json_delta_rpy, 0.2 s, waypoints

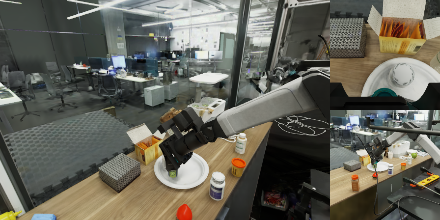R 607 43 60, 71 5 -70, 7 -100 0, 47. Camera 300 416 472, 63 -69 -36, -75 -66 -2

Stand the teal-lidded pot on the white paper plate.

{"arm": {"position": {"x": 3.6, "y": 1.1, "z": -11.5}, "rotation": {"roll": -0.2, "pitch": -0.7, "yaw": 0.0}, "grip": 0.06}}
